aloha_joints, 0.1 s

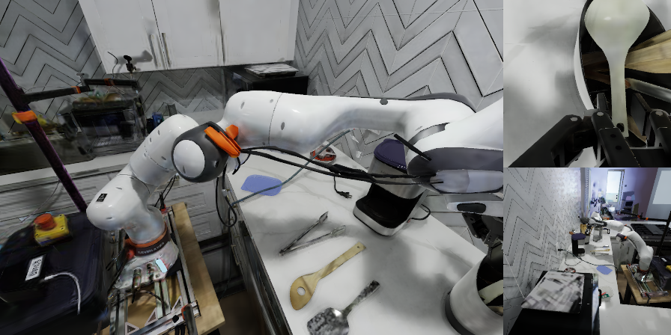R joints -32 46 -25 -49 30 116 138, 640 -581 200, 39 -21 -90, -23 -96 12, 29. Camera 115 -564 573, 36 74 -57, 89 -45 -2
[-0.562, 0.806, -0.433, -0.847, 0.522, 2.021, 2.414, 0.33]

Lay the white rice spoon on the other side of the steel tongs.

[-0.578, 0.836, -0.422, -0.803, 0.535, 2.016, 2.415, 0.32]
